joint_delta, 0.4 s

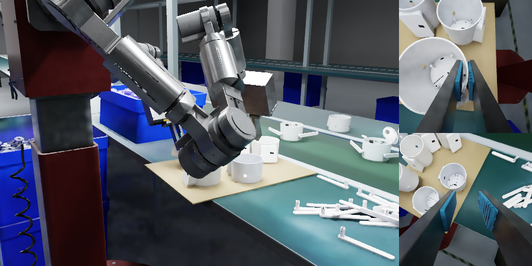R joints 134 -68 47 122 38 -105 -143, 379 -259 164, 44 24 -87, 42 -91 -4, 32. L joints -110 -97 151 -100 -26 85 21, 324 -15 80, 2 -52 -85, -100 1 -3, 7. Camera -183 -924 389, 51 82 -25, 85 -53 0

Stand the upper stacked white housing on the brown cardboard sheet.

R500500500500500500500499 L530493488513524487529493
